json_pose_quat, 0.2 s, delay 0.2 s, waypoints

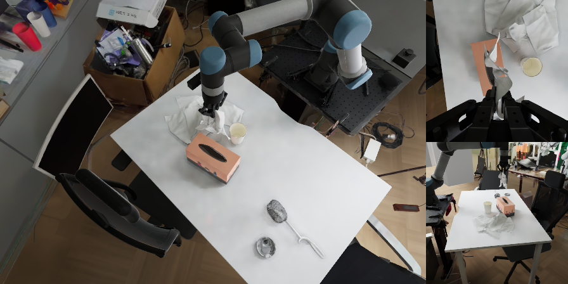R 727 -76 403, -1 0 -100, -100 -5 1, 7. Camera 1108 362 1288, -30 -35 -89, -75 67 -1
{"arm": {"position": [0.727, -0.076, 0.403], "rotation": [0.002, 0.725, -0.689, -0.004], "gripper": 0.007}}

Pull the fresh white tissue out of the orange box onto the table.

{"arm": {"position": [0.725, -0.033, 0.373], "rotation": [0.011, 0.729, -0.683, -0.042], "gripper": 0.000}}
